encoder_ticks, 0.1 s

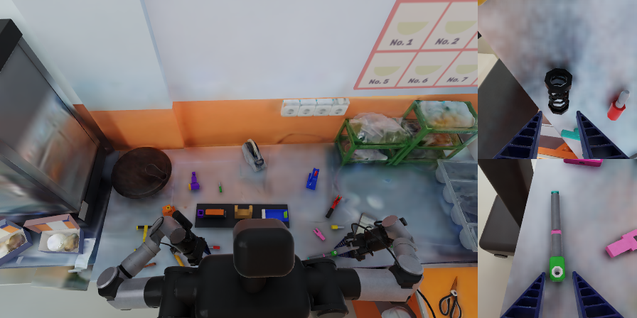R joints 2 -82 20 -68 -130 84 136, 174 -431 31, -9 70 -71, 99 13 0, 32. L joints -9 62 -20 -128 86 85 -33, 162 165 36, -26 -41 -87, 96 -23 -18, 40. Camera -100 49 1320, 53 -3 -85, -5 -100 1
2071,1110,2273,1280,565,3004,3590,32,1946,2748,1823,595,3022,3012,1672,40

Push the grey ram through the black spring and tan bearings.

2073,1114,2276,1270,568,2995,3594,32,1947,2740,1814,601,3013,3009,1670,39
